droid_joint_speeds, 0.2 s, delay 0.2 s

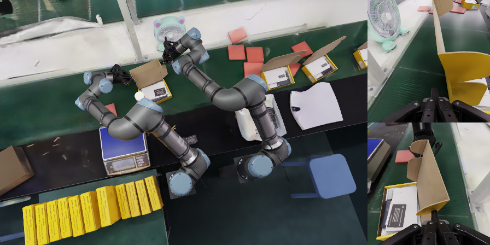R joints -65 -144 -57 -49 131 -62, 775 184 214, -5 70 -71, 100 6 0, 0. L joints -52 -143 -62 -91 45 125, 751 395 137, 18 -75 -64, -97 -23 0, 0. Camera 30 210 1485, 24 -6 -97, -21 -98 1

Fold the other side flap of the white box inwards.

[-0.05, -0.04, 0.08, -0.07, 0.02, -0.06, 1.00, 0.00, 0.00, 0.00, 0.00, 0.00, 0.00, 1.00]
